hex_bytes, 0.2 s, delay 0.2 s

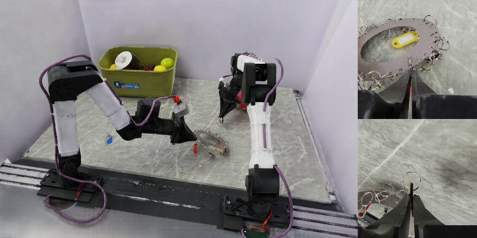R 185 650 846, -43 90 -7, 90 43 8, 4. L 54 611 661, 97 20 11, 12 -1 -99, 2. Camera 705, 0 62 78, 100 0 0

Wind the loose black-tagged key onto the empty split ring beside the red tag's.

8027FF7FC8017ED7FEFFF800800800800800800FFF
